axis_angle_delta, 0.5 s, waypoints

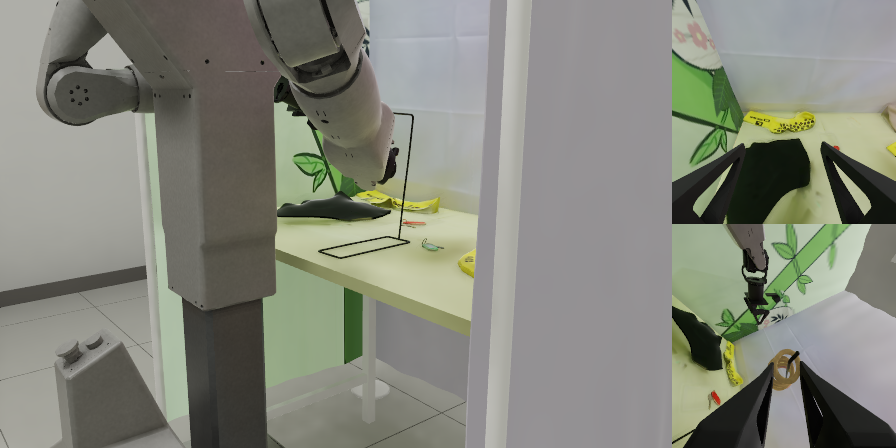R 262 -98 281, 49 80 34, 15 -46 88, 30. L 442 242 273, 92 -2 -39, 0 -100 4, 89. Camera -518 -1061 338, 59 78 -22, 80 -60 -1

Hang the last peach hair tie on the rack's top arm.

right position: 0.2 0.1 0.1; rotation: 0.20 0.74 0.64 0.8; gripper: 5.6
left position: -0.1 0.2 0.1
